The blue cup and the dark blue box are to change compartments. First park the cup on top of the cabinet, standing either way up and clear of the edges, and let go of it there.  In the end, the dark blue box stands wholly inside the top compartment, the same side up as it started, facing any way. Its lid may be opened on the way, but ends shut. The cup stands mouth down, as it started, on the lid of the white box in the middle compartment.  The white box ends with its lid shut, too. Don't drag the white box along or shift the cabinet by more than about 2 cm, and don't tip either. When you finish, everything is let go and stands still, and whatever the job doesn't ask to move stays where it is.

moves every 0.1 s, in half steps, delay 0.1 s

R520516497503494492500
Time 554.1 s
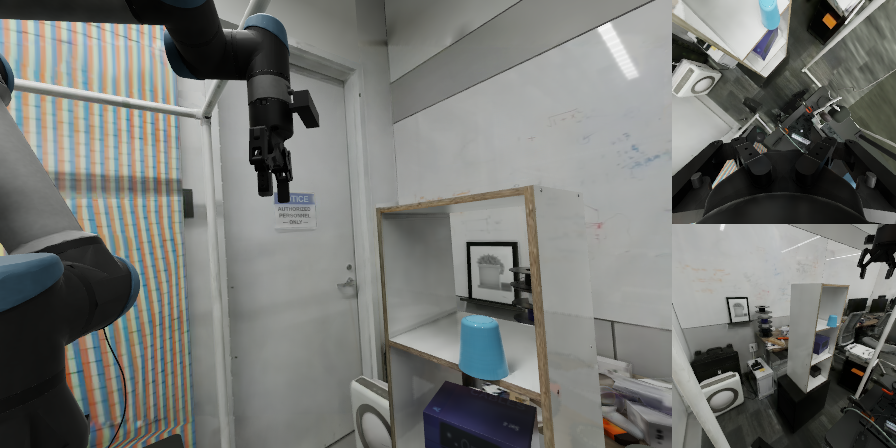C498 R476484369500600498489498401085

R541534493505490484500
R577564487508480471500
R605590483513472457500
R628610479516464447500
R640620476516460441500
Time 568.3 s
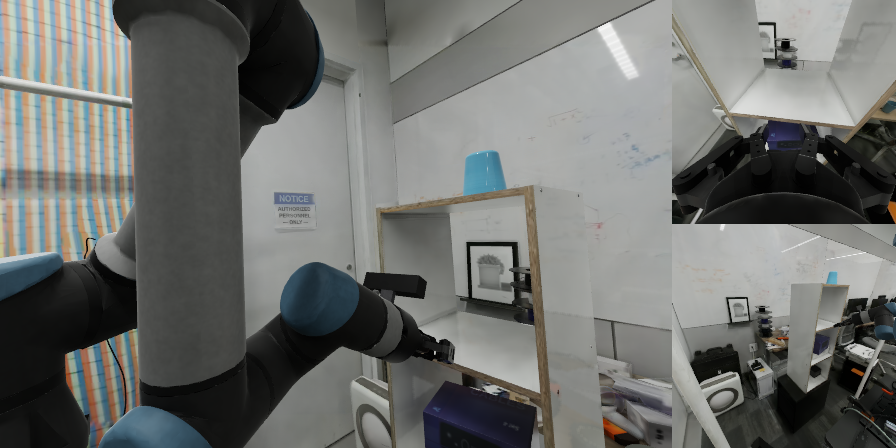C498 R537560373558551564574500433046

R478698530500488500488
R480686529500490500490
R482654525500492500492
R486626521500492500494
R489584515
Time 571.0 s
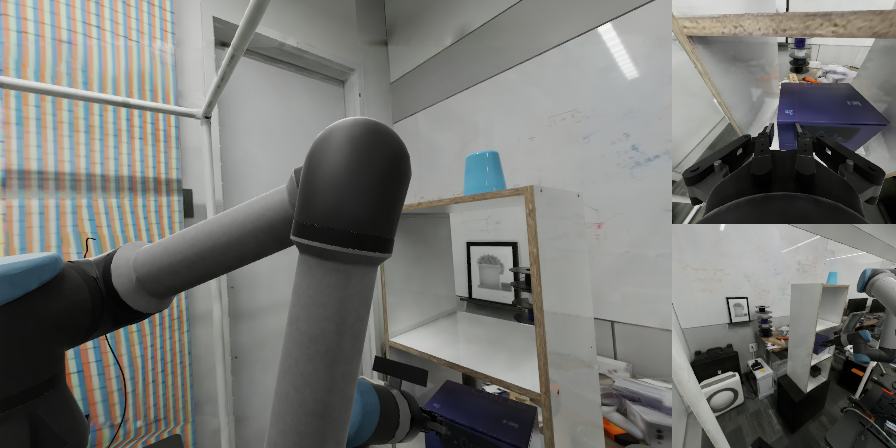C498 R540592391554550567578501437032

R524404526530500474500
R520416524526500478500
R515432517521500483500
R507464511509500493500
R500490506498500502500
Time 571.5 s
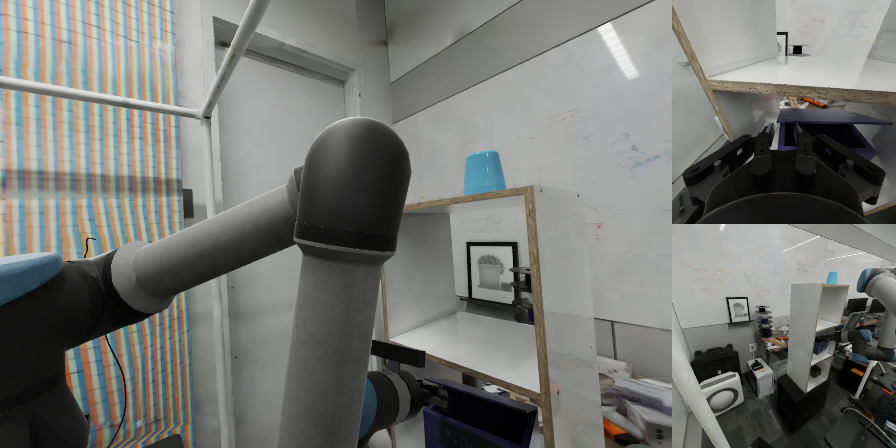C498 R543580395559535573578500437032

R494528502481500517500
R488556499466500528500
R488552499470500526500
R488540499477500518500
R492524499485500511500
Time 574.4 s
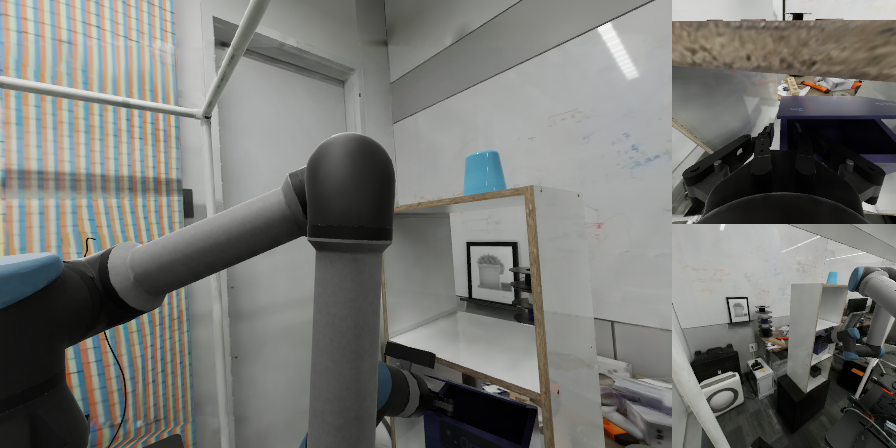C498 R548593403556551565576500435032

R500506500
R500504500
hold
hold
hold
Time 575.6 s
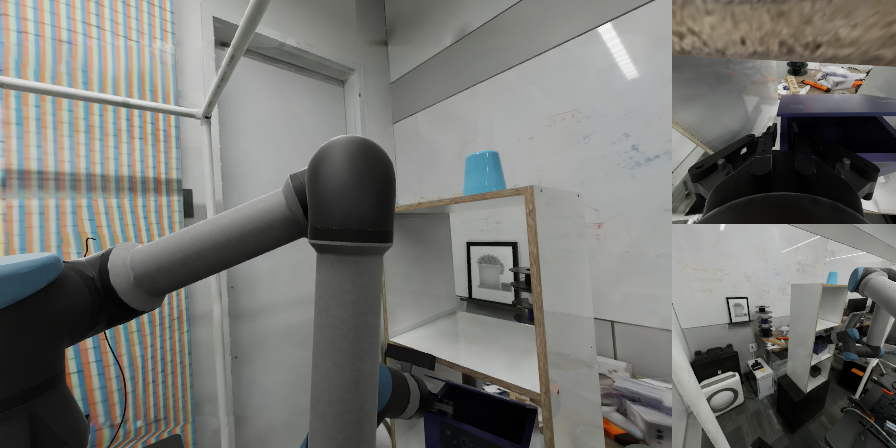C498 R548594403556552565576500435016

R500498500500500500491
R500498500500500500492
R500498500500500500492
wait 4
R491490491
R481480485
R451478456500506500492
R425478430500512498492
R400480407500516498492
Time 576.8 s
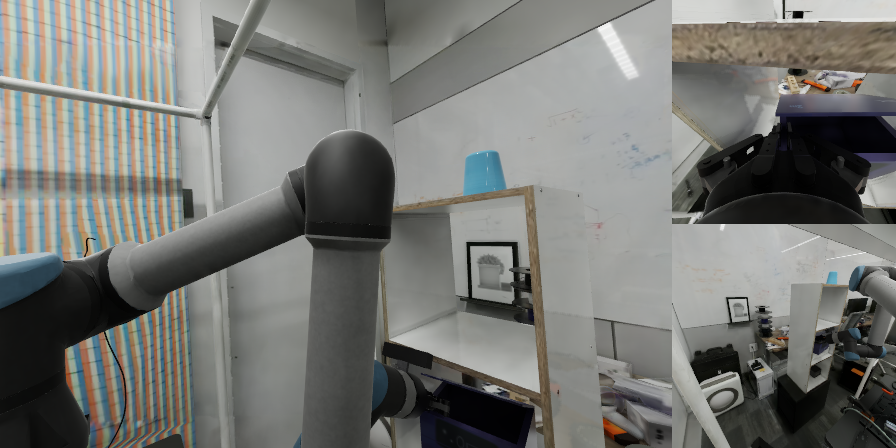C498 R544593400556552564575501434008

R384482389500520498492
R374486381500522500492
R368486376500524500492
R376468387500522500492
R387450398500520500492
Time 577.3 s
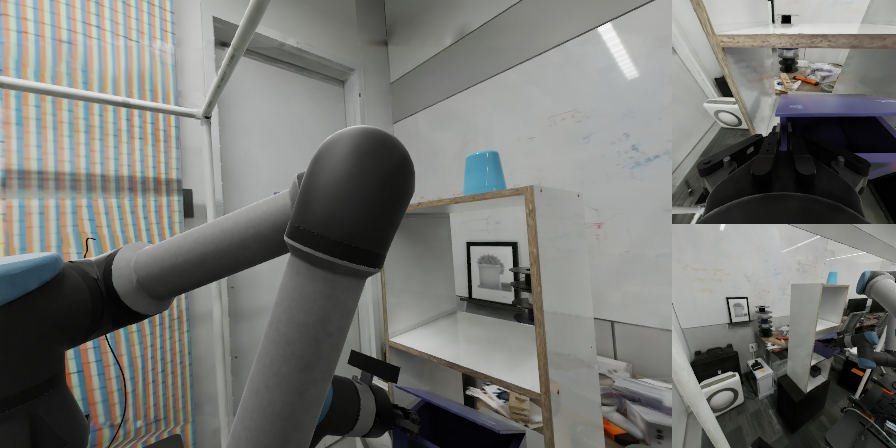C498 R527590383563552557567500426008

R415404424500516500492
R440366448500510500492
R464328469500506500492
R481302483
R491288491
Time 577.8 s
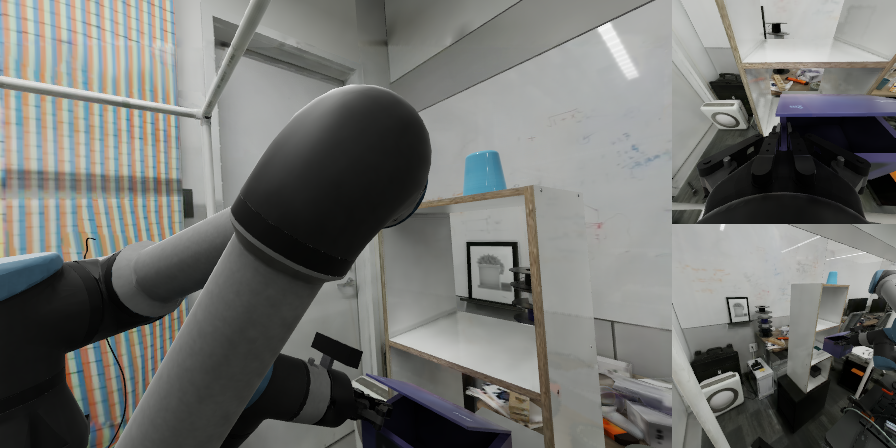C498 R516572374567552553562500422008

R492280495
R494278500
R496278502
R511316515
R528354528
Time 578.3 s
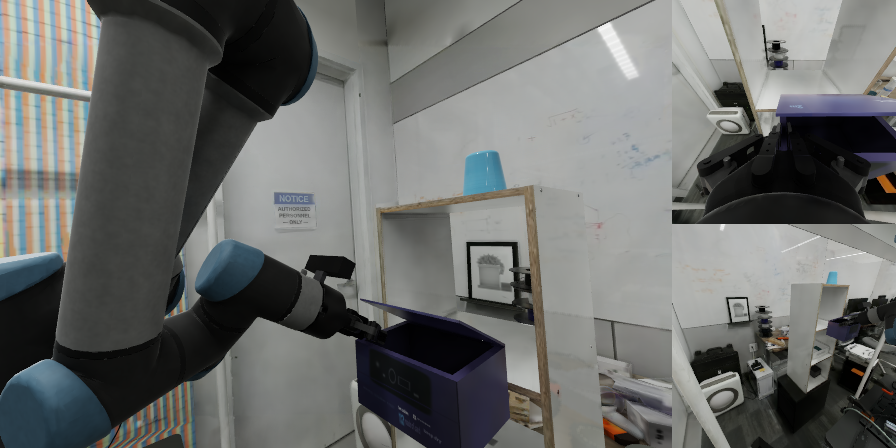C498 R517543374567552553562500422008

R539406539
R551444546
R544470535
R532486524
R519494513
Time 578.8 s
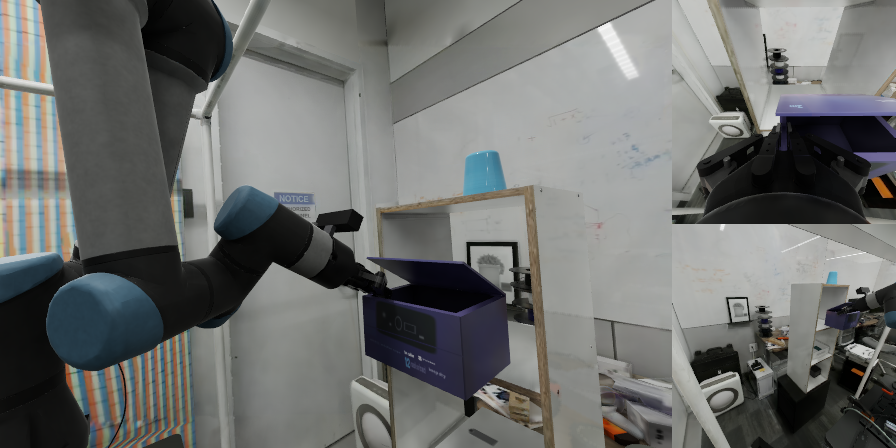C498 R522528379567552553562500422008

R512496507
R508498503
R506500502
R504500500
hold
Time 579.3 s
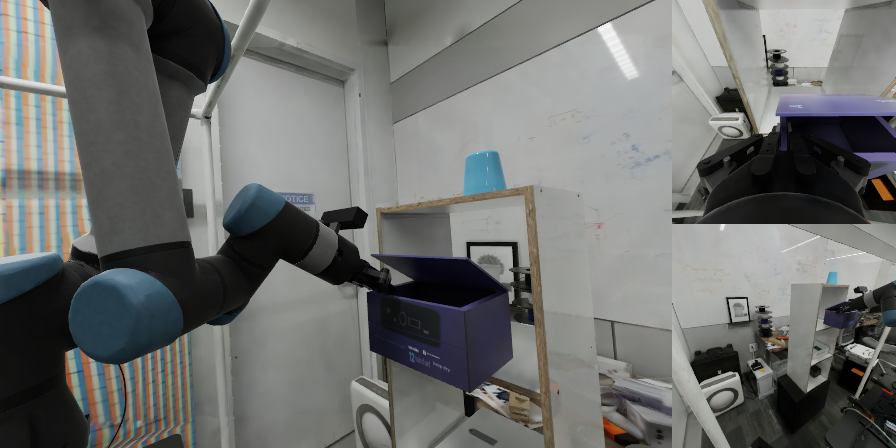C498 R523528380567552553562500422008

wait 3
R517504513
R534508528
R564512553
R589516575
R608518590
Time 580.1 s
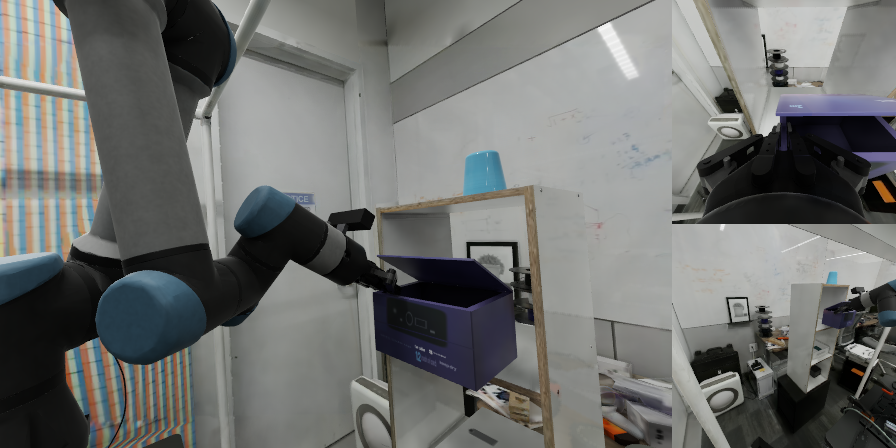C498 R527529383567552553562500422008

R619520601
R621522603
R619524601
R596526583
R574528563
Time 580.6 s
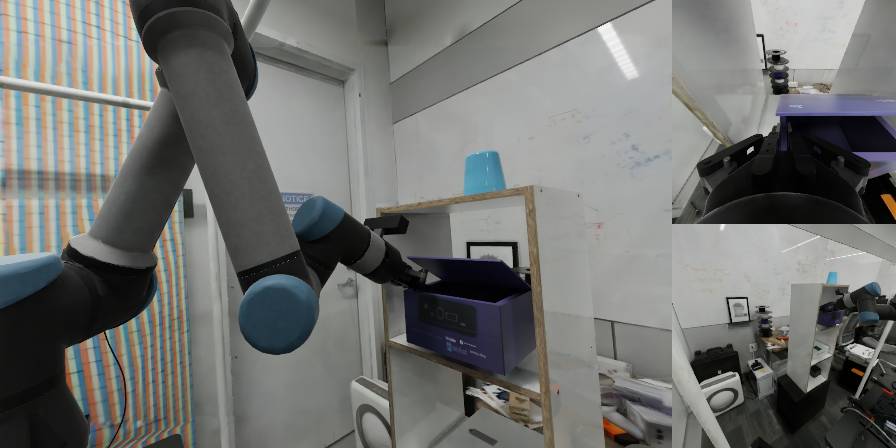C498 R545532397567552553562500422008

R549530544
R532530528
R519524517
R509516511
R506508506
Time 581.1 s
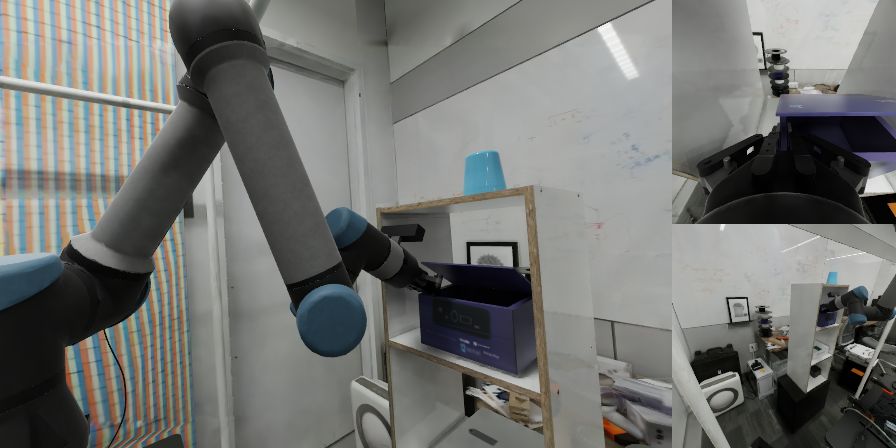C498 R552536403567552553562500422008

R502504502
R500500502500500500518
R500500500500500500518
R500498500500500500518
R500498500500500500518
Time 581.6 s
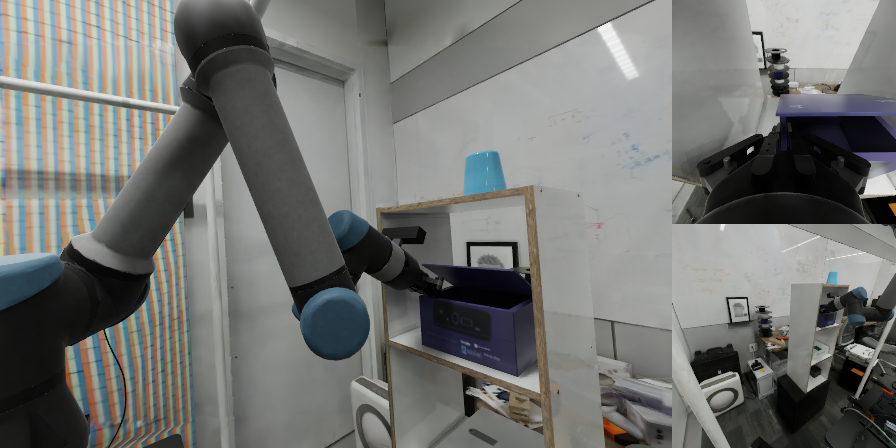C498 R553537404567552553562500422012

R500498500500500500514
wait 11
R487488491
R475474480
R457460463502500498500
R444450446504500496500
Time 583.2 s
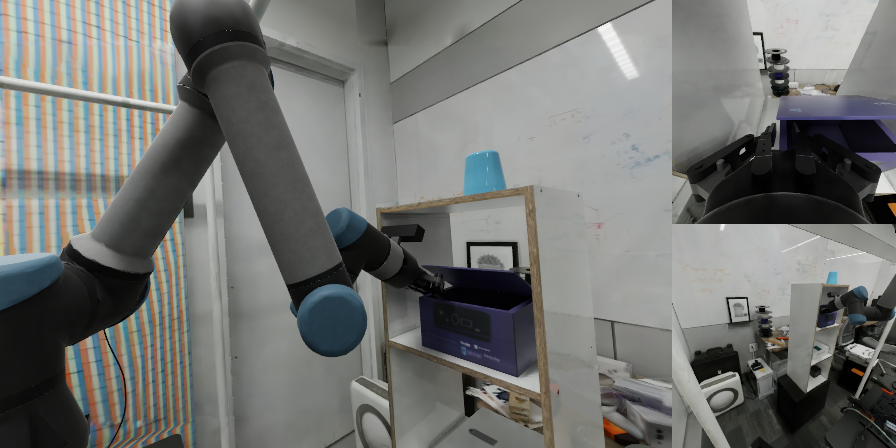C498 R551535403567552553562500422026

R433444431506500494500
R427438423507500490500
R447424428509500489500
R468410438509500489500
R495398454509500487500
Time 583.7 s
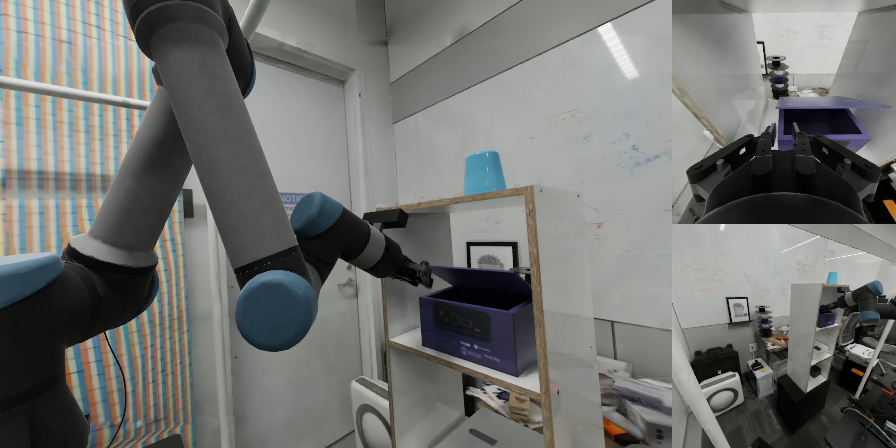C498 R542525393569547555562500422026

R517390465509500487500
R543414489507500490500
R562440508507500492500
R576470525
R582496536
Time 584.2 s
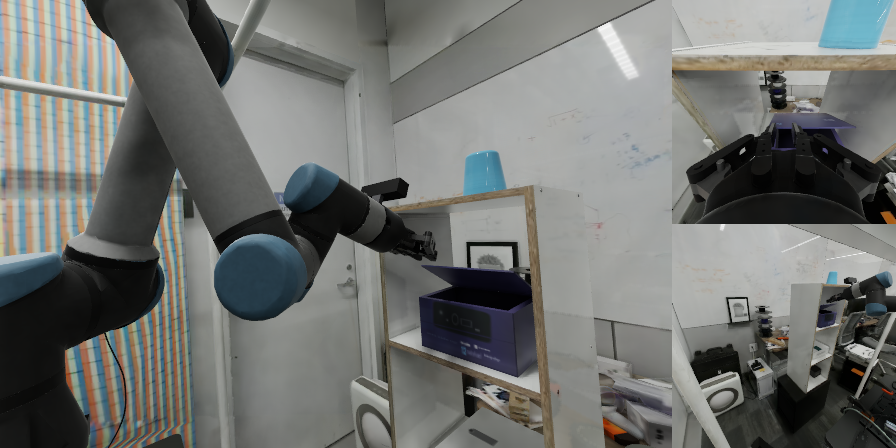C498 R547512390571541557562500422026

R564532531
R543562521
R521588510
R504604500
R496600498
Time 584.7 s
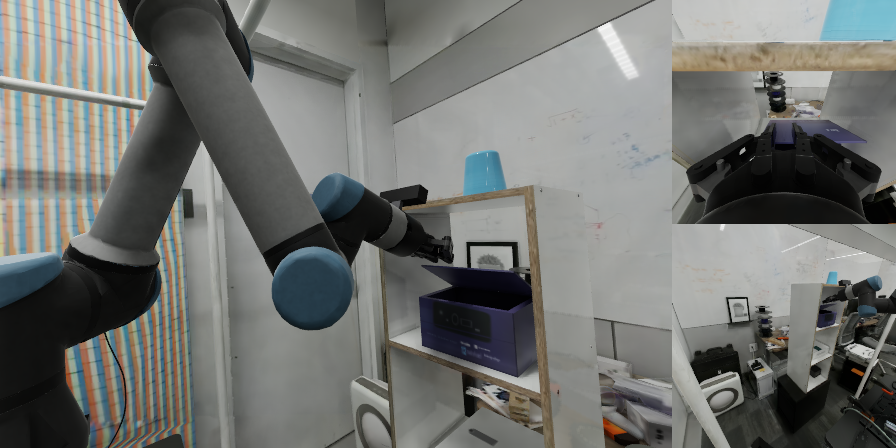C498 R554519394572540557562500422026

R492592495
R492574495
R492558495
R494540496
R496526496
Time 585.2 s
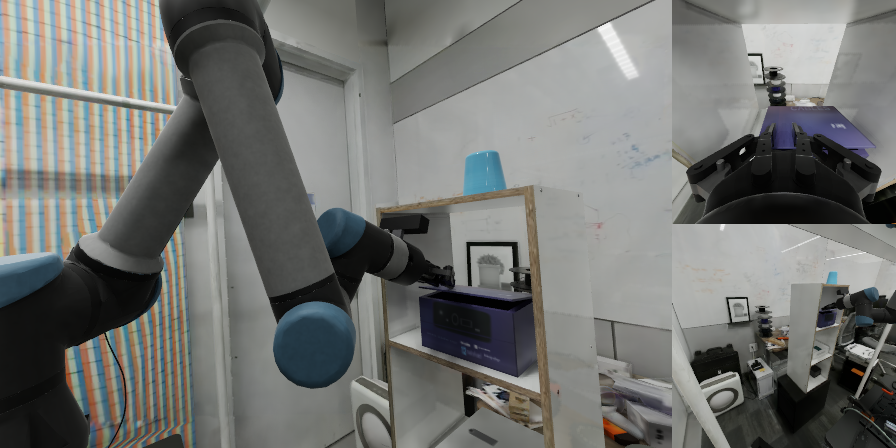C498 R554529393572540557562500422026

R498516496
R498512496
R498508498
R498508498
R498506498
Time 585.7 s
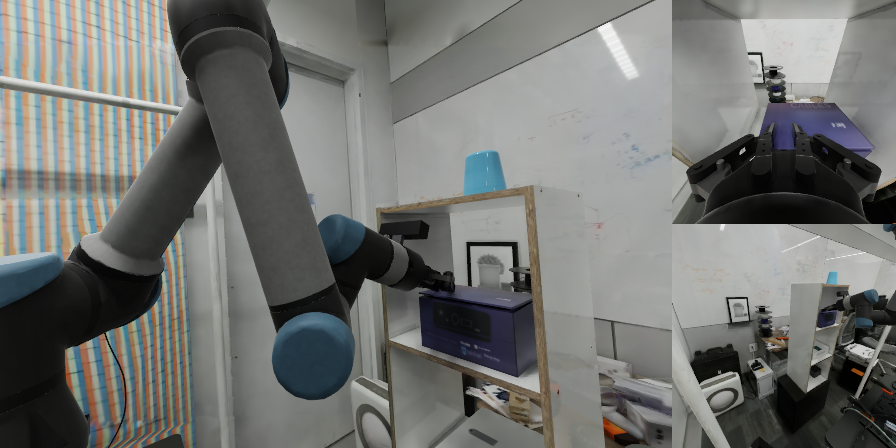C498 R554531393572540557562500422026

R498506498
hold
hold
hold
hold
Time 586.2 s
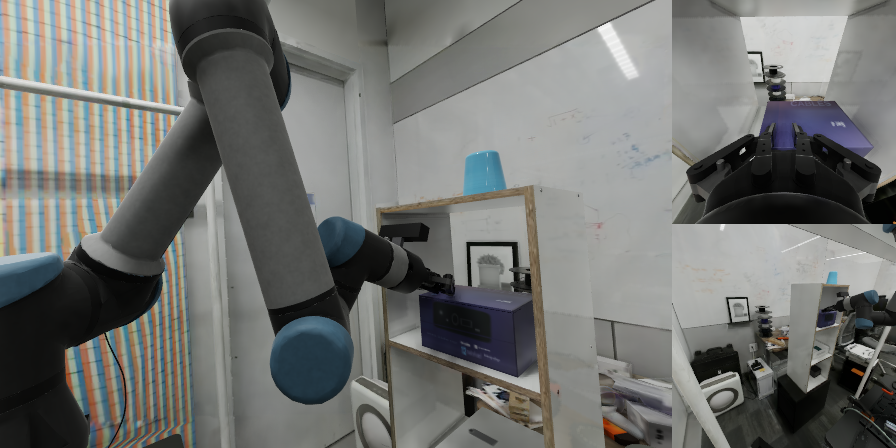C498 R553532393571541557562500422026

hold
R489472491
R477446480
R465410451500500500516
R455380429500500500516
R449360406500500500533
R446346392500500500533
R454334392500500500538
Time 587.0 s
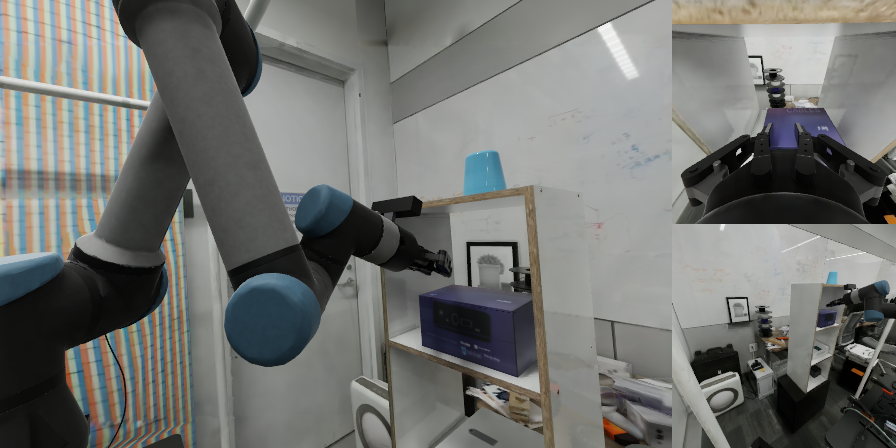C498 R548519385571541557562500422038

R461328395500500498530
R482318409502500498528
R500310422502500496519
R522308441502500496518
R539308457502500494512
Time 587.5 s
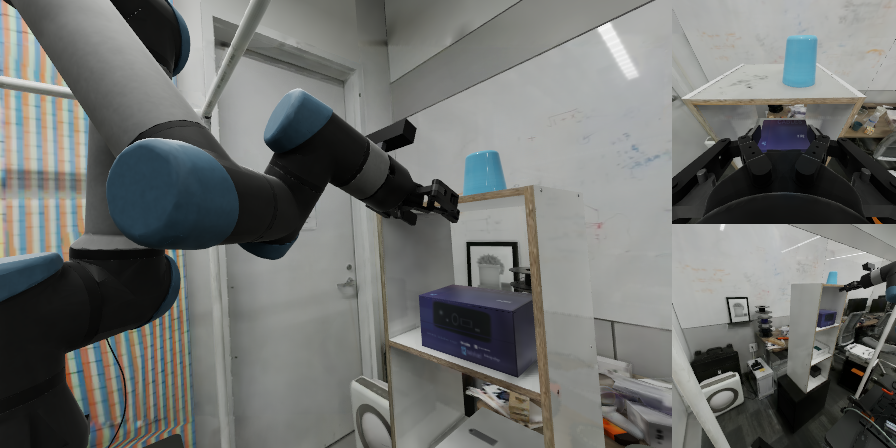C498 R545491369571540557562501422076

R559338488502502494509
R573368513502502496507
R576408531
R573438543
R554462536
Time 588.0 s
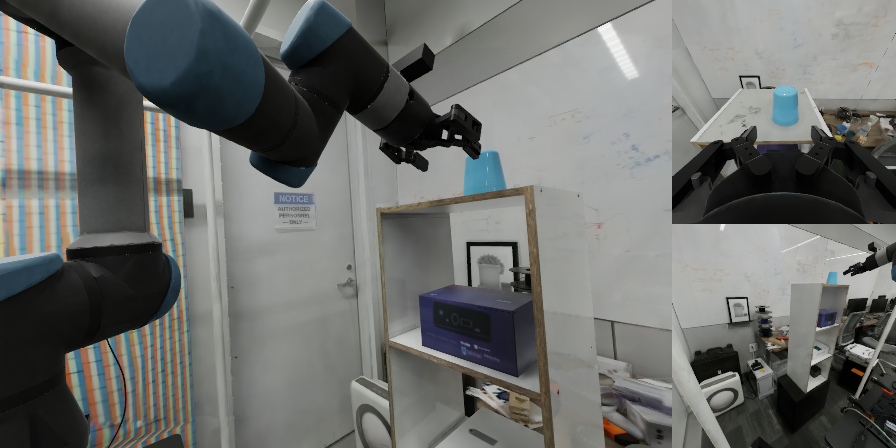C498 R554471369573538557562500421085

R536478527
R521486516
R509492509
R506494506
R502494504
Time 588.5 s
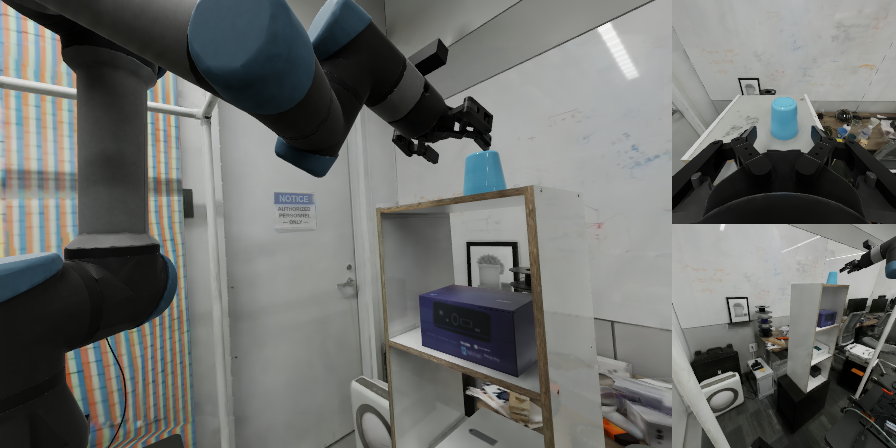C498 R558469372573538557562501421085

R502496504
R500496502
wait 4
R513506509
R527510520
R549520538
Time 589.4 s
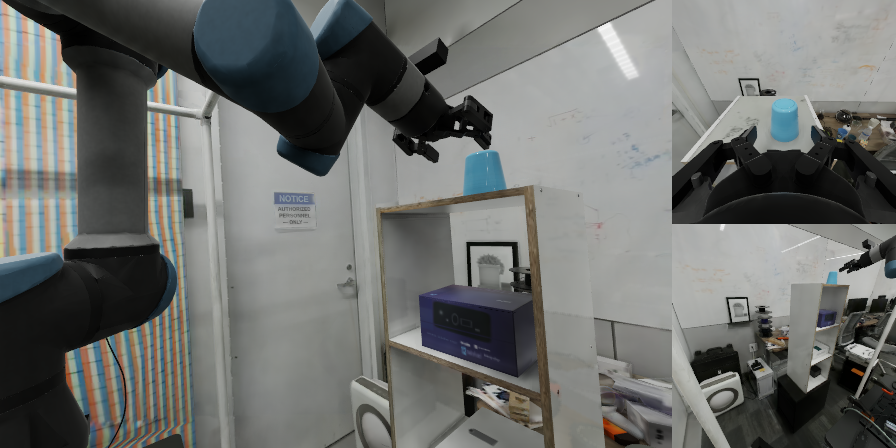C498 R559468373573538557562500421085

R568528553
R580532560
R584534564
R576532560
R568530553
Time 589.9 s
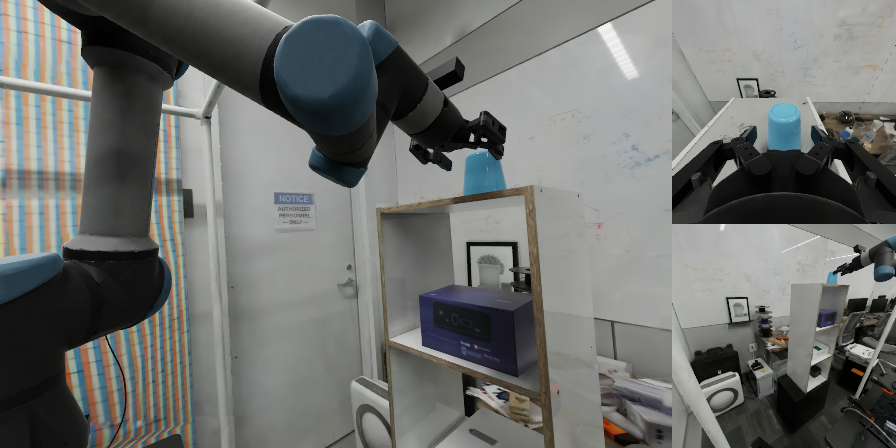C498 R570472380573538557562500421085

R549522538
R532516524
R519510513
R510506507
R504504504
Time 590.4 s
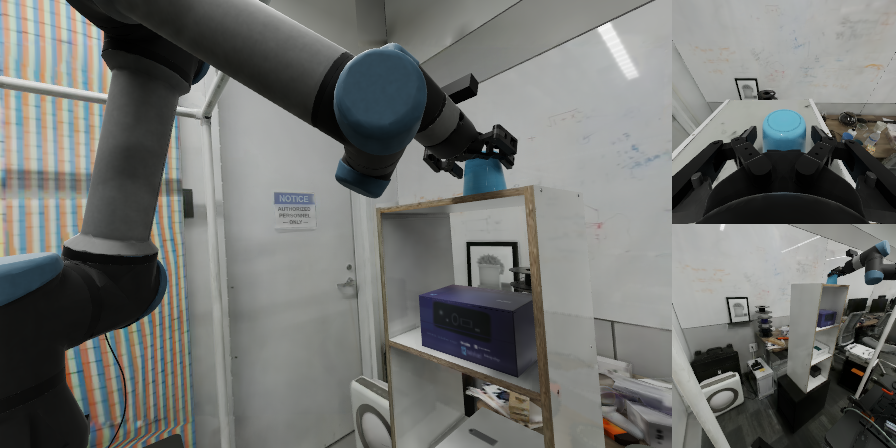C498 R576474385573538557562500421085

hold
hold
hold
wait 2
R500500498500498500460
R500500498500498500460
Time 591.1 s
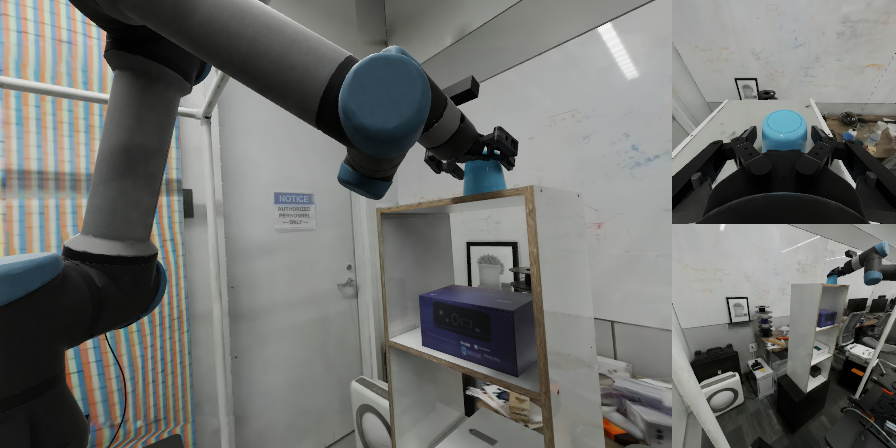C498 R576475385573538557562500421085

R500500498500498500460
hold
R500500498500500500460
R500500498500500500460
R500500498500502500460
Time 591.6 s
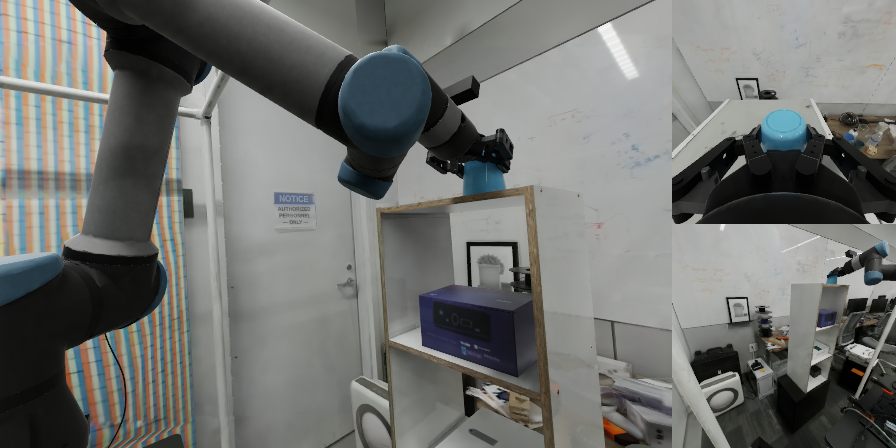C498 R576475385572538558562500422063

R500500500500502500460
hold
hold
hold
hold
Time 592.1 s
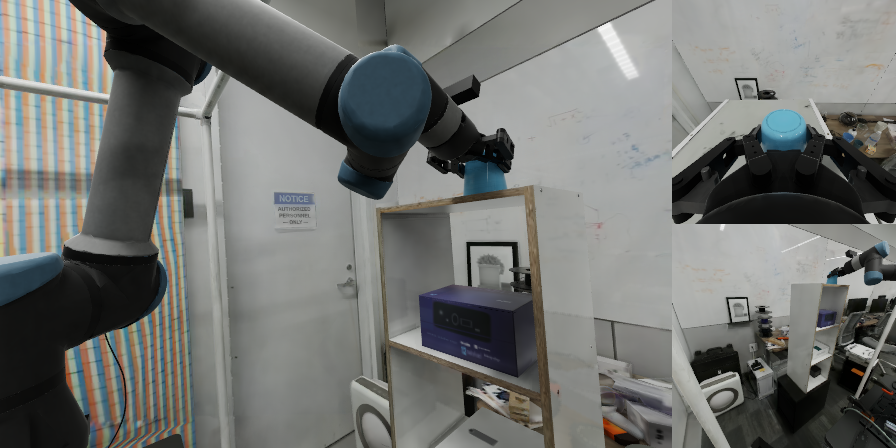C498 R576475385573538557562500421063

R486484493
R475466484
R439460456
R407458427
R373464401
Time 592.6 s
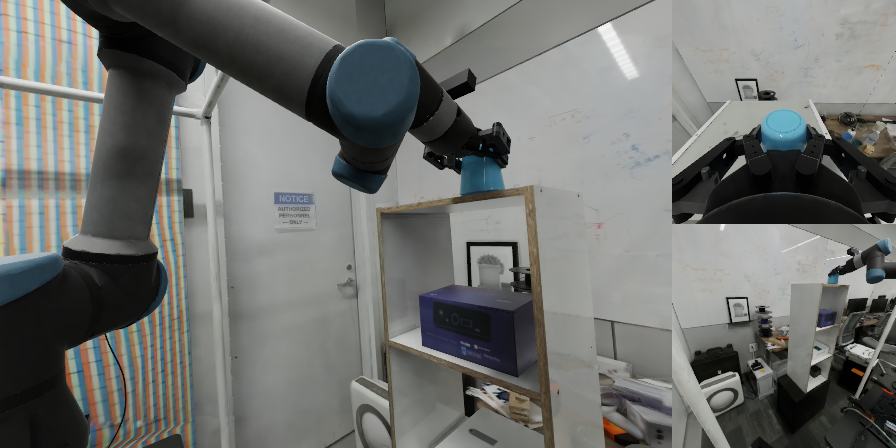C498 R572471382573538557562500421063

R350472381
R346492381
R348512385
R376560409
R403600433
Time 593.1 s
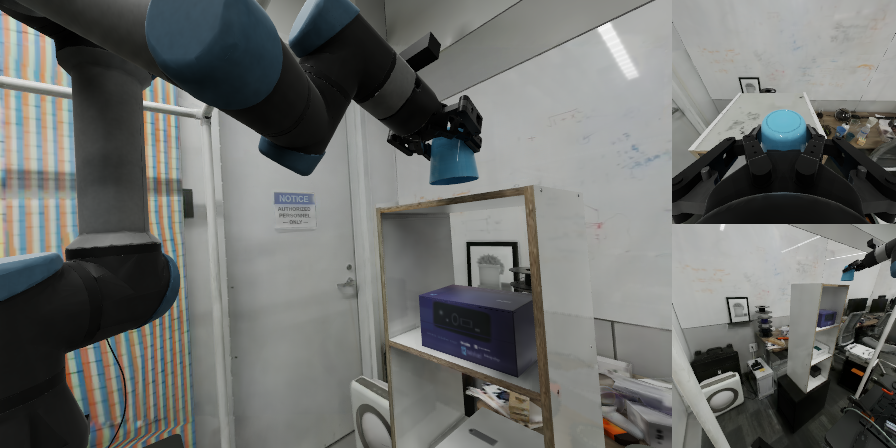C498 R552469367573538557562500421063

R435646461
R457680483
R474702496
R482716505
R485724509
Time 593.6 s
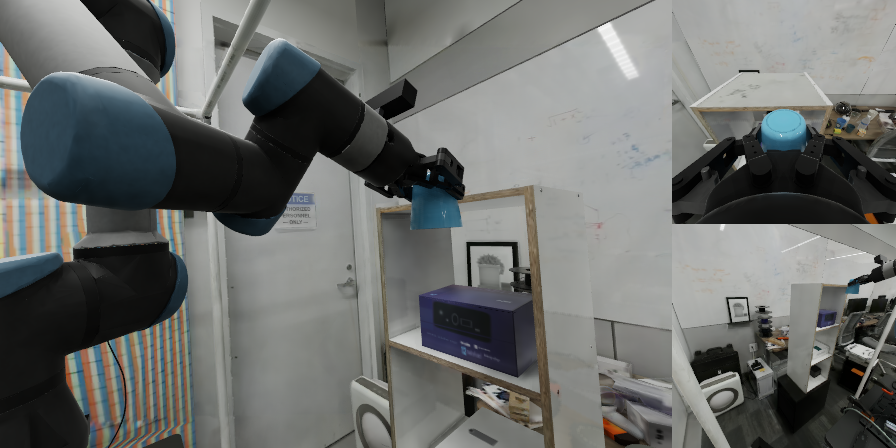C498 R543494361573538557562500421063

R487728511
R487730513
R487730515
R487730515
R487732515
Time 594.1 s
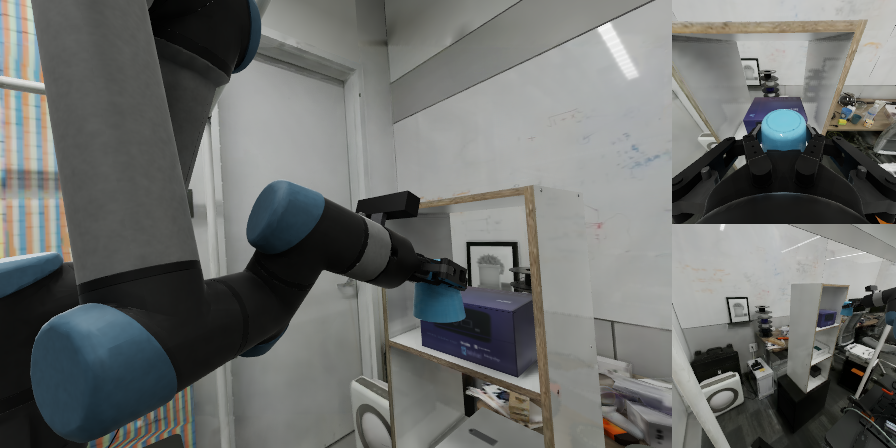C498 R541528362573538557562500421063

R489732515
R489732513
R493730518
R495728520
R516710533
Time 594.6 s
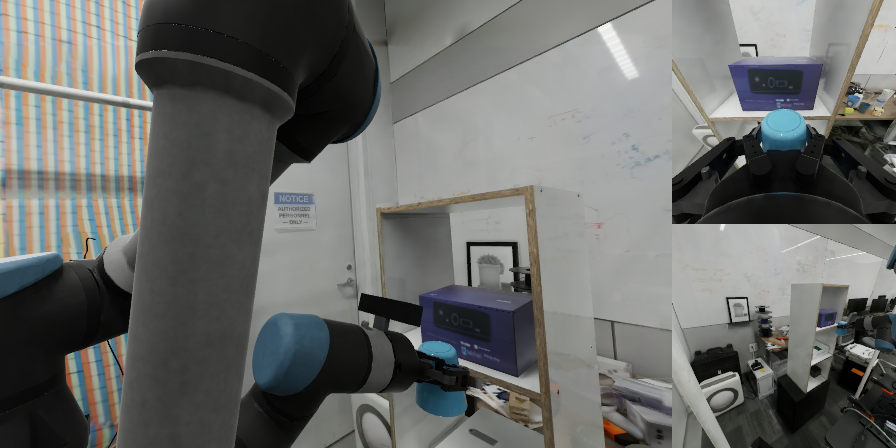C498 R541559364573538557562500421063

R537694547
R573666571
R602640591
R629618609
R646604623
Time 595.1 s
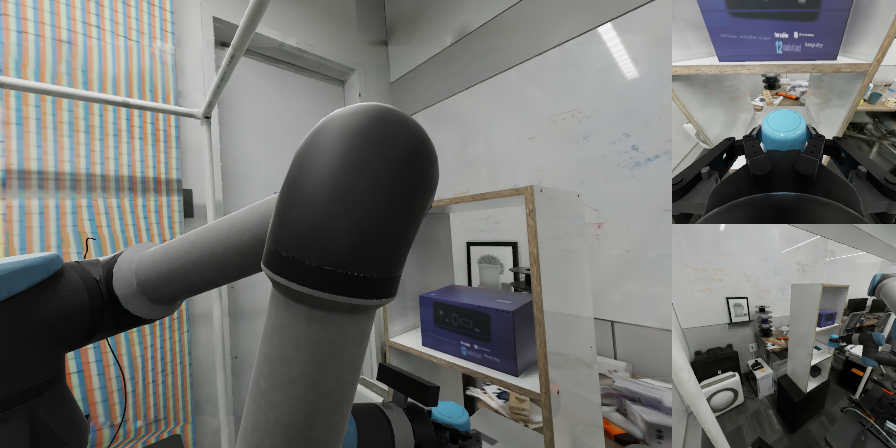C498 R550588373573538557562500421063

R648590623
R642580618
R619564601
R598552583
R566536557
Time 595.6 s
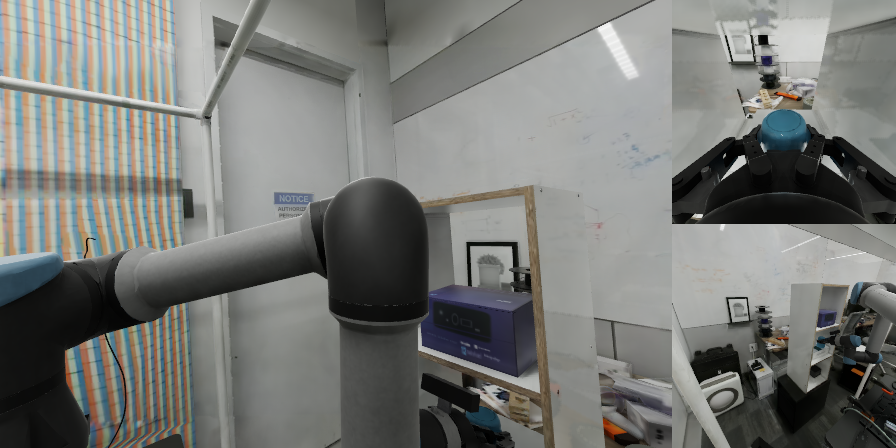C498 R570600390573538557562500421063

R541526537
R523516520
R509512511
R504508504
R502506502
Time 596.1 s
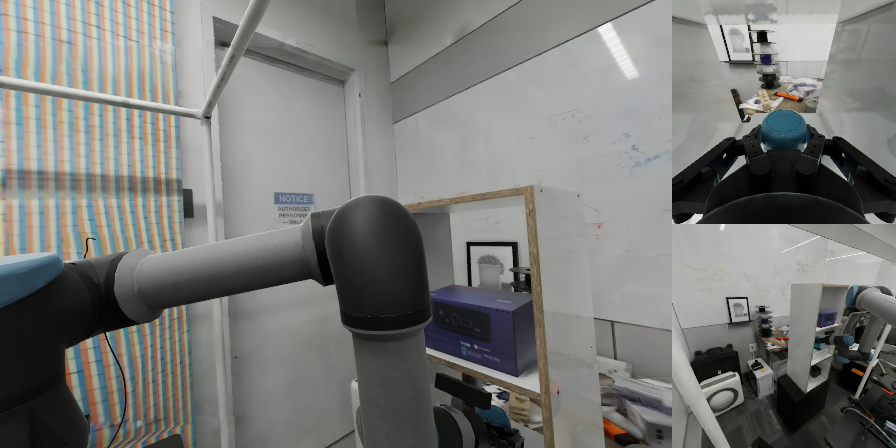C498 R575602394573538557562500421063

R500506502
hold
hold
hold
hold
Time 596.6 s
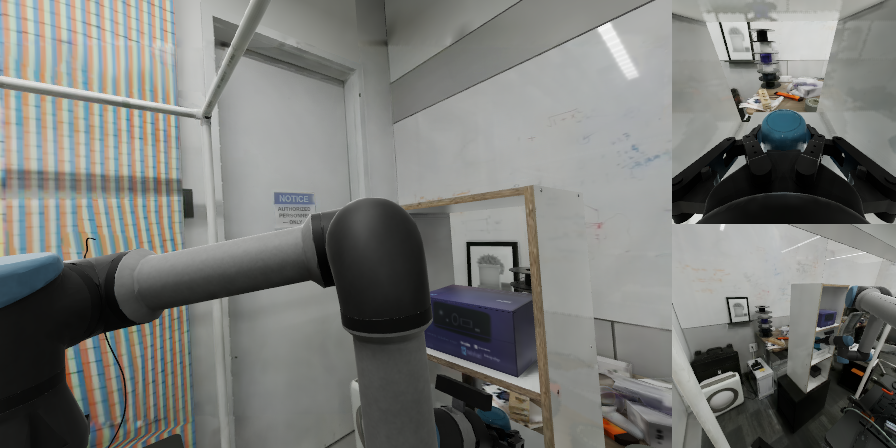C498 R576603394573538557562500421063

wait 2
R500504500
R500510500
R500516500
R500520500
R500516500
R500510500
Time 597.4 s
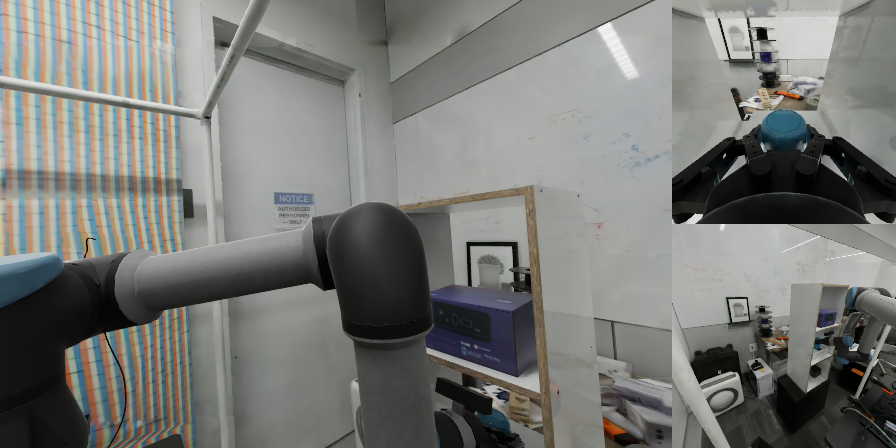C498 R575605394573538557562501421063

R500506500500500498522
R500502500500500498522
R500500500500500498522
R500500500500500500522
R500498500500500500522
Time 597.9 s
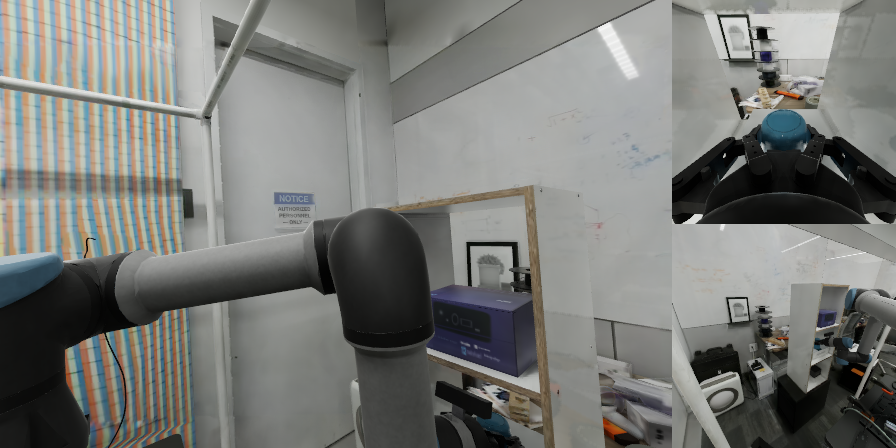C498 R575606394573538557562500421077

R500498500500500500507
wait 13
R483492485
R466484472
R434468445
R407454423
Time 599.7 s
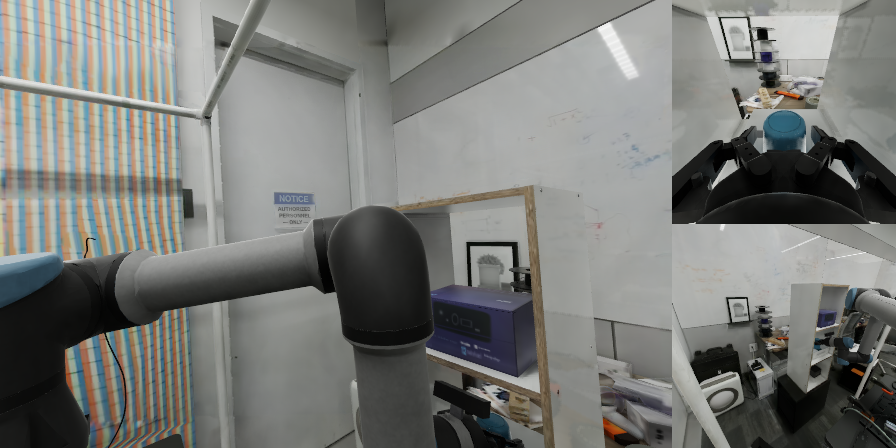C498 R573605393573538557562500421084

R396448414
R392444412
R407450423
R422458436
R447472456
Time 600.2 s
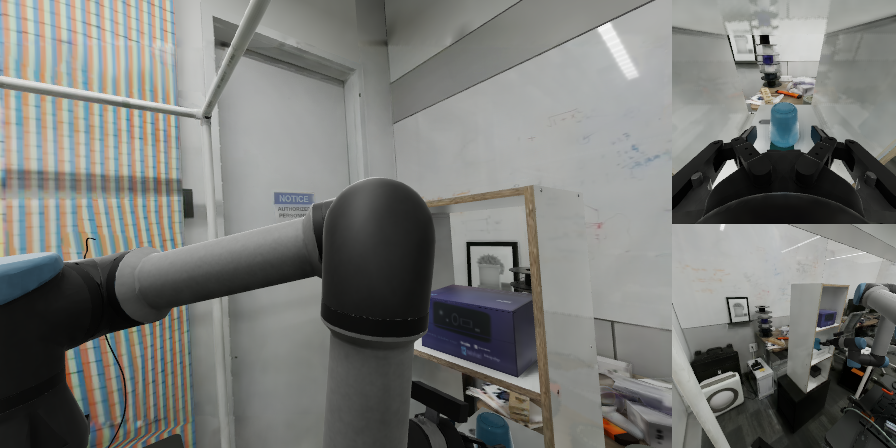C498 R558597381573538557562500421084

R468482472
R483490483
R493494491
R496498494
R498498496
